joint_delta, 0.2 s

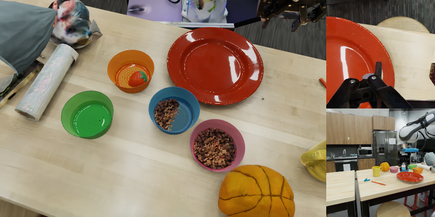R joints 4 -25 8 -141 11 106 17, 349 106 129, -21 8 -97, 18 98 4, 64. Camera 779 -169 540, -45 0 -89, 0 100 0

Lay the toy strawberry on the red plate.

R481475464512463485439494
